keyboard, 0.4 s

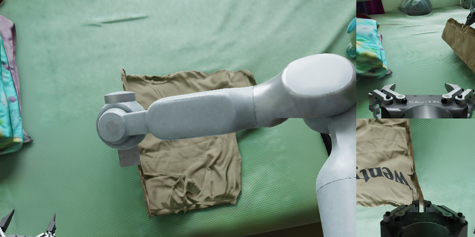R -140 956 368, -14 90 41, -99 -9 -15, 9. L -350 982 125, 6 56 83, 100 1 -8, 101. Camera 1188, 0 94 35, 100 0 0

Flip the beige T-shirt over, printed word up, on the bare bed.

R> a10 f49 s1 j1 x9
